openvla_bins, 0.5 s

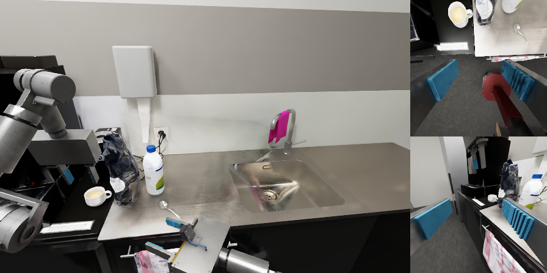R -113 253 507, -91 -10 41, 42 -37 83, 74. L -365 126 582, -3 79 61, 100 -2 8, 64. Base. Head 0 24. Camera 640, 1 -91 -41

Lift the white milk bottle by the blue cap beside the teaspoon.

128 128 128 128 128 128 255 128 128 128 128 128 128 215 148 128 123 128 128
